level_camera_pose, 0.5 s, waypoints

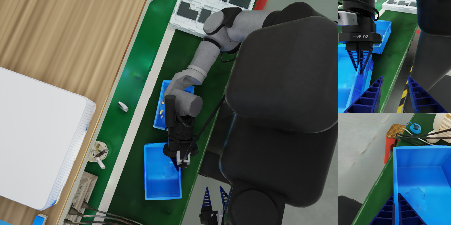R 35 965 -84, 1 53 -85, -100 -4 -3, 7. L 149 876 -140, -7 49 87, 100 5 5, 44. Camera 1077, 0 99 13, 100 0 0
R509741229501553415400496497007 L537719215493549587600505505044

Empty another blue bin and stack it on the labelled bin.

R509741230501553415400497497000
